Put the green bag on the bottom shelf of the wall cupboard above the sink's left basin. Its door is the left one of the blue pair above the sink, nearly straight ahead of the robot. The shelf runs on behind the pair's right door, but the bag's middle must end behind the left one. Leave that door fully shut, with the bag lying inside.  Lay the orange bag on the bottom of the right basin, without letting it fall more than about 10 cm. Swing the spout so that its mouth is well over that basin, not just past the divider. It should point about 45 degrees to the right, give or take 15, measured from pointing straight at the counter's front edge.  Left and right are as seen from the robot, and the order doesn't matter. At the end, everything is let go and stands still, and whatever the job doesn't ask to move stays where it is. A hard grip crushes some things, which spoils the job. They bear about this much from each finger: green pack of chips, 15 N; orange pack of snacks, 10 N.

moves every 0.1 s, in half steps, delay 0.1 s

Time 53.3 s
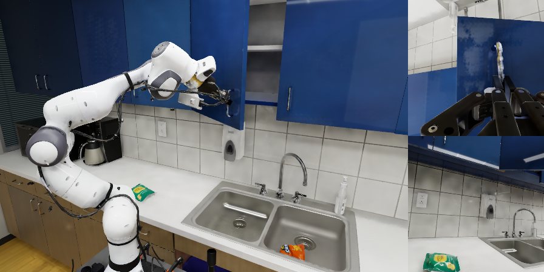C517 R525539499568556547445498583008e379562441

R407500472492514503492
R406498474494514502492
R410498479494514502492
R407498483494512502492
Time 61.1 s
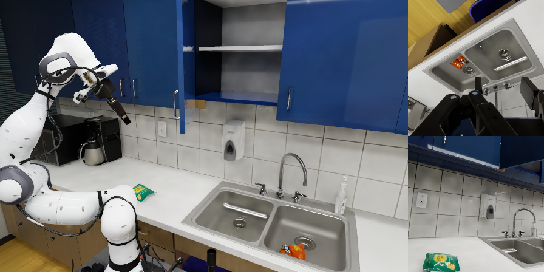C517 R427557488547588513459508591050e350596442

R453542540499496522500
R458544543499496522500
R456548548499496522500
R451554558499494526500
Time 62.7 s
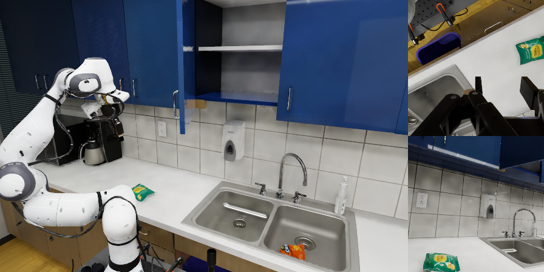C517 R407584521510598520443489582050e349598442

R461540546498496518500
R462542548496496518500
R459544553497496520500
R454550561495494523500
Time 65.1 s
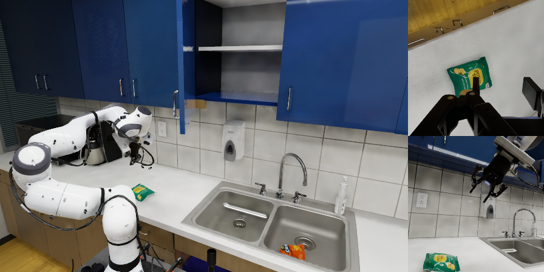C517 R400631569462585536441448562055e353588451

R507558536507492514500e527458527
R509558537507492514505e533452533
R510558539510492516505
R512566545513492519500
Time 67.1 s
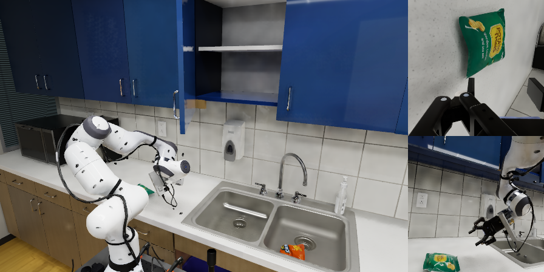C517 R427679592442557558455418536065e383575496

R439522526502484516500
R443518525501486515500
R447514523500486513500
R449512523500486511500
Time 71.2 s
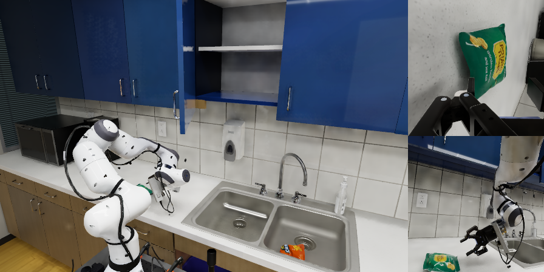C517 R417688596431550552461413532065e386581506

R500500500500500500500
R500500500
hold
hold
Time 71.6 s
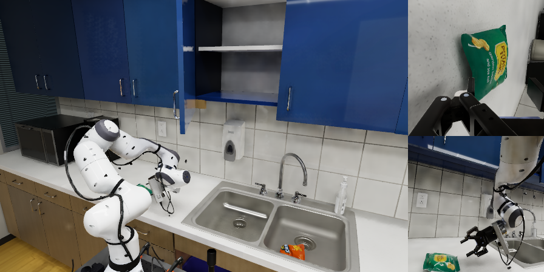C517 R417689596430549552462413531065e387581506

hold
hold
hold
hold
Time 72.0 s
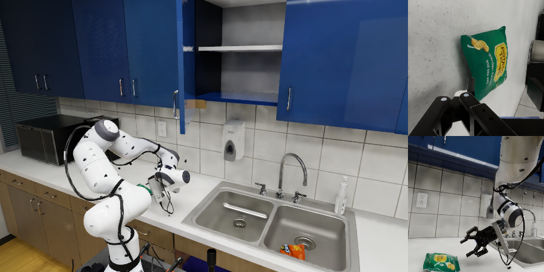C517 R417689596430550552462413531065e387581506

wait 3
R503508503500500500500
R503514503502498499500
R503518503
R503524503
R504528505502496499500
R506530504
R507532508503494497500
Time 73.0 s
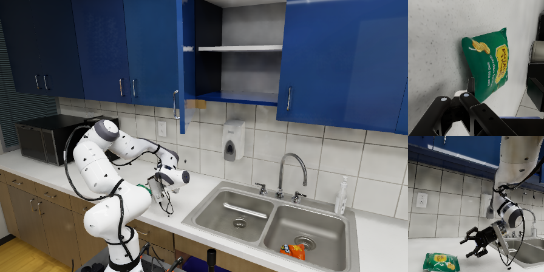C517 R416690595430550551462413532065e387582506

R508534510505494496500
R507532512505492496500
R507534512506494498500
R505532515504494499500
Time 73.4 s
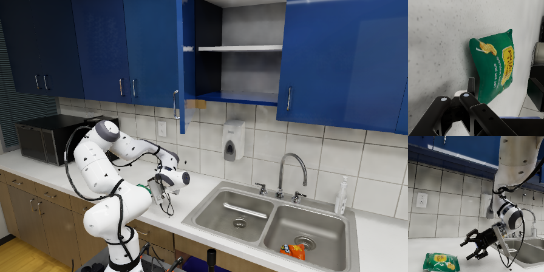C517 R417692595430551550460414532065e387583507

R505532513504496501500
R504530516504496501500
R502530516506496500500
R502530516506496500500
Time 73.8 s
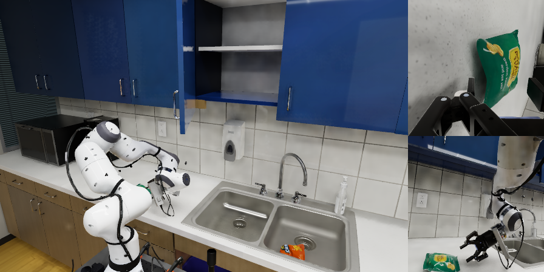C517 R417695595430551549460414532065e387584509

R502530516506496500500
R503530514504496501500
R504530516504496501500
R504530516507498502500
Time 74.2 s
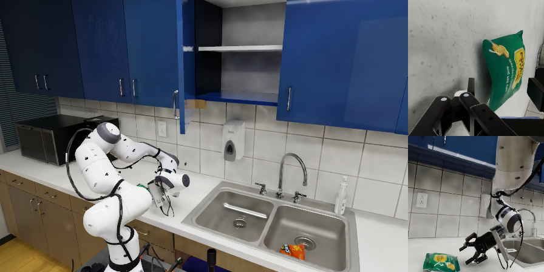C517 R416697595430552549459415532065e387586510

R504526516507498502500
R503522514507498502500
R505516513505496502500
R505512513505496502500
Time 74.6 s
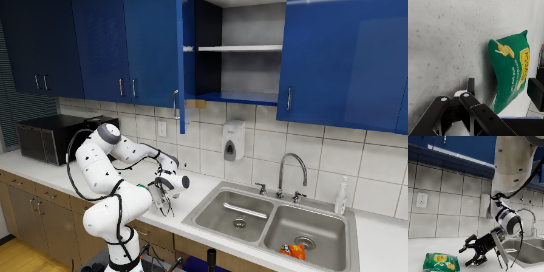C517 R416699595430552549459414532065e387587511

R505512513505496502500
R505512513505496502500
R504512511
R500500500500500500500
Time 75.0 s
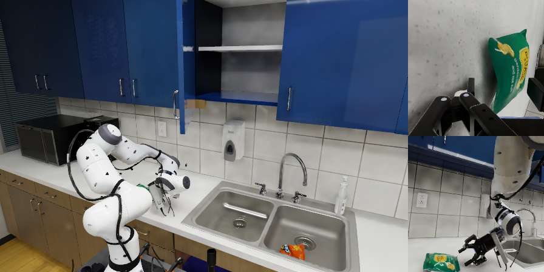C517 R416699596429550549460414530065e387588512

R500500500500500500500
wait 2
R479500514
R461500527
R446500539501500497500
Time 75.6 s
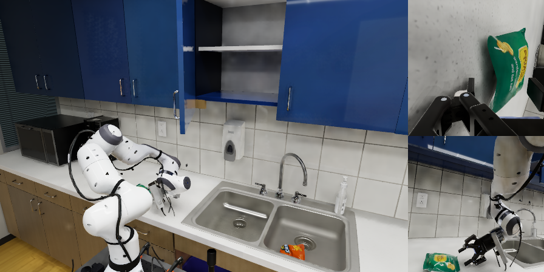C517 R416699597428549549460413529065e387589512

R443502542
R450502537
R460502531496502495500
R471502525497504497500
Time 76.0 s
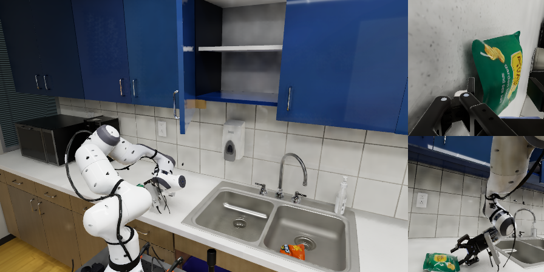C517 R408699602428548549460413527065e385589511

R478502523497504497500
R487502517497504497500
R488502515497504497500
R488502515497506497500
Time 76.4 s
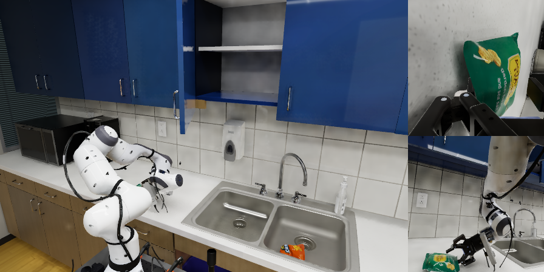C517 R404699604428549549459413527065e383590510

R485500516496506499500
R481500518496504499500
R485500516
R490502514
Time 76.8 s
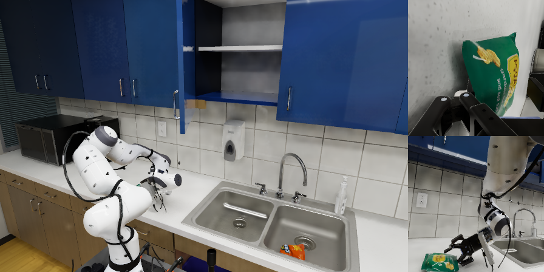C517 R402699606428549549460413527065e383590510

R495502510497504497500
R498502507497506497500
R498500507497506497500
R498500505497506497500
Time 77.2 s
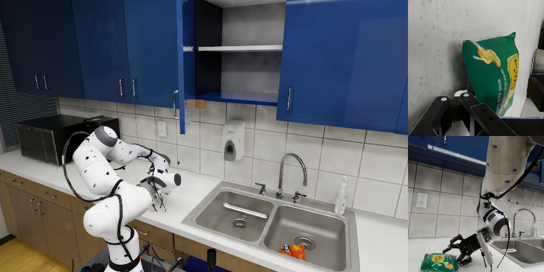C517 R402699607428549549459413528065e382590510

R497498503
hold
hold
hold
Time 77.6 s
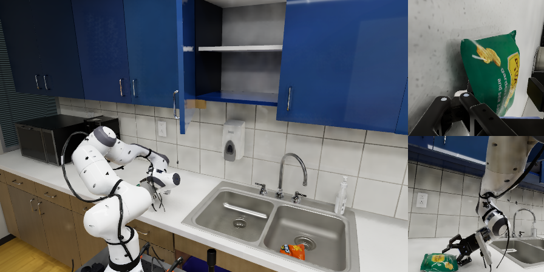C517 R401699607429550550459413529065e381590509

hold
hold
hold
R501498497
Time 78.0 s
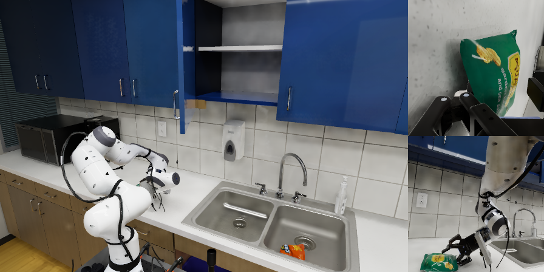C517 R401699608430551550459414530065e381590509

R501498497
R501498497501500502484
R501498497501500502484
R499498498501500502469
R499496498501498502478
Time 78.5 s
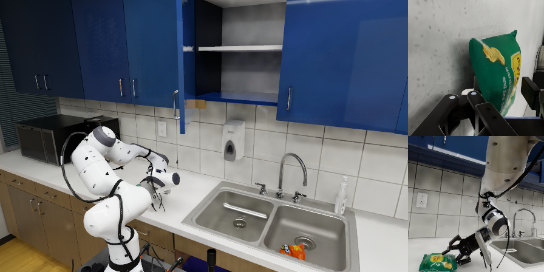C517 R402700607430551550459414530051e381590509

R498496501501498502482
R498496501501498502488
R497496499
R497496499
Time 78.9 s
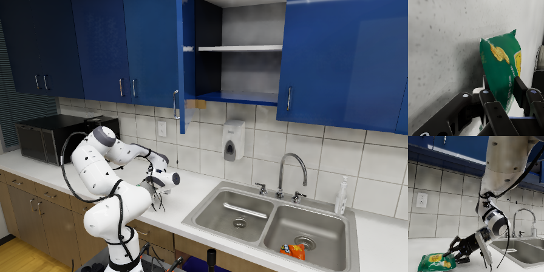C517 R402700607430551550459414530031e381590509

hold
hold
hold
R500500500500500500495
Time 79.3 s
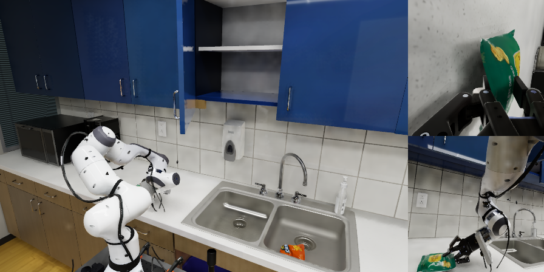C517 R401699607429550550459414530031e381590509

R500500500500500500495
hold
hold
hold
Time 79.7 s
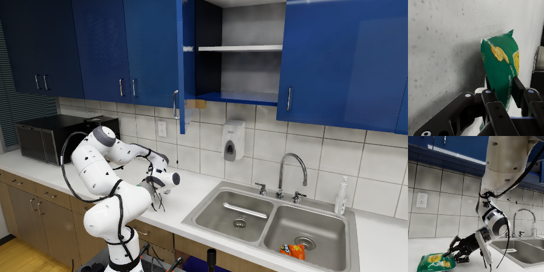C517 R401699607429550550459413530026e381590509

hold
R504456492504500505500
R508410487508500510500
R521374475511504513500
R530354466512508515500
R518390466509508512500
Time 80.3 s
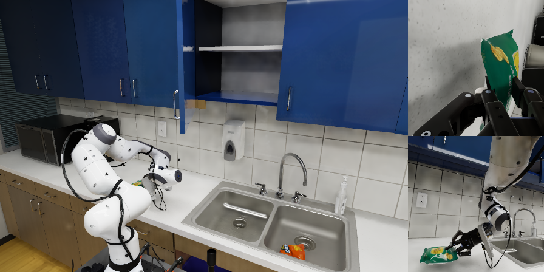C517 R405689607428546552462411526026e383585507

R502434471503506509500
R487474477500502506500
R484496485
R487504488
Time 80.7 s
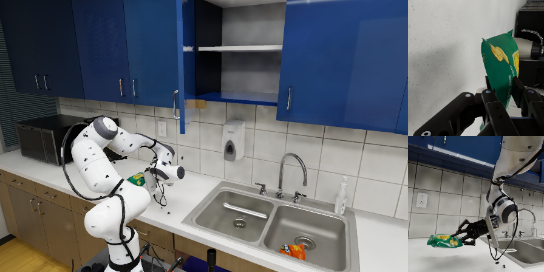C517 R407677605428540556468408524026e386577502

R488504491
R494502494
hold
hold
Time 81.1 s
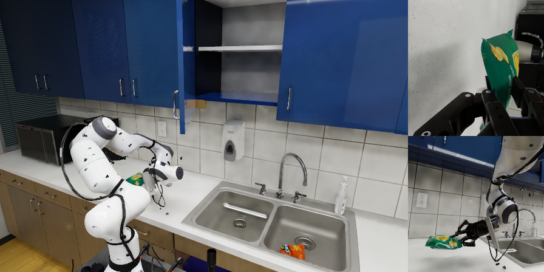C517 R405678603427541555468409525026e386576501

R505502502
R505502502
hold
hold
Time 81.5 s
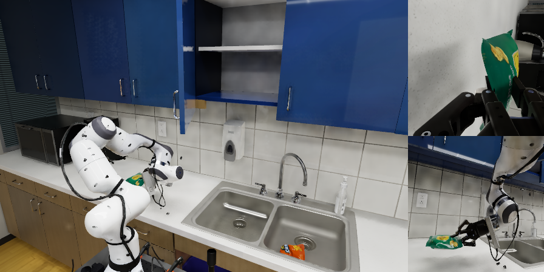C517 R406678603428541555467409525026e385576500

hold
R523476492499516498500
R545452484500532494500
R565428474500546494500
R571414466503552497500
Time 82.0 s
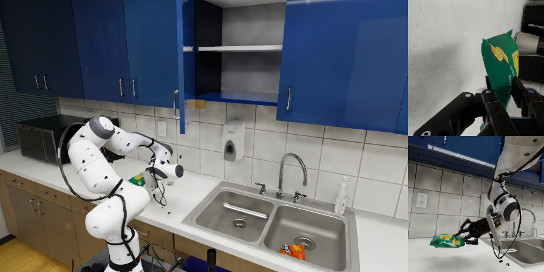C517 R411675603434545560464411528026e384574496

R573412461504556501500
R579418459505556502500
R583422459503556501500
R586424461504556499500
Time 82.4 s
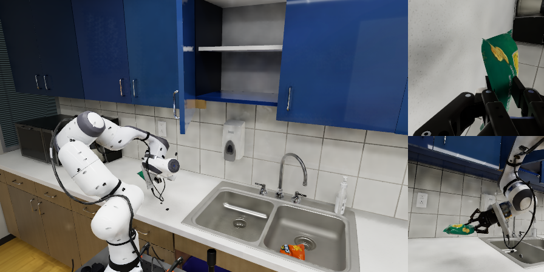C517 R424662598454547575469412536026e381566479

R586424463503556497500
R587422464504556494500
R589418464504556492500
R588414462505556490500
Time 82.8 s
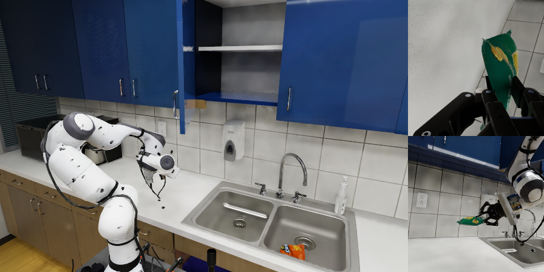C517 R438652592477548585479413544026e377565466

R587412458504556488500
R586412454504558488500e424562436
R581416447505556490500e434558441
R577418443505556490500
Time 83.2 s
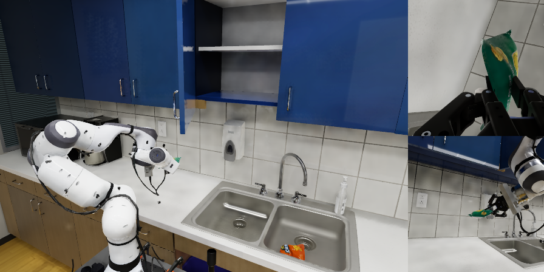C517 R452641587504549587487414549026e368570458

R575424437505554490500
R574428433502554489500
R572430423505542490500
R571428415505532492500
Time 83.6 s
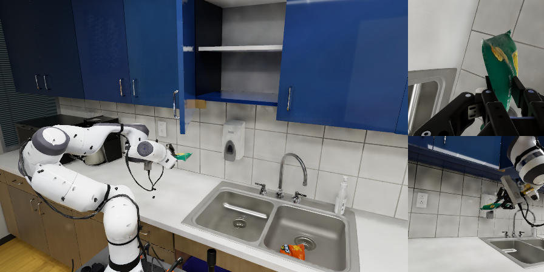C517 R464630578531547583496414550026e364574451

R566436412508514493500e491514446
R558444413509502495500
R548454415508494497500
R527472439506490498500
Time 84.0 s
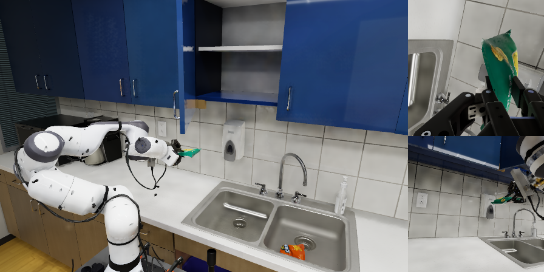C517 R475620566540543581498412547026e363576445

R521474439505488496500
R517472436506486494500
R522464424506484494500
R513470440506486494500e491522452
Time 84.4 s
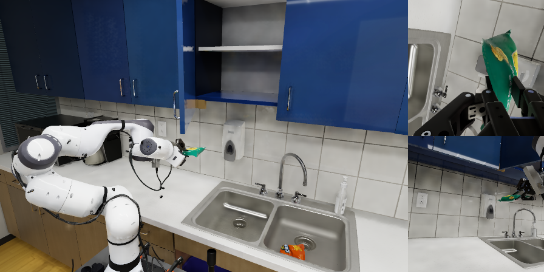C517 R481615557538540583496411545026e364576439

R509472435506486494500e492526448
R505474432506486494500
R510470422508484493500
R506476439507486495500
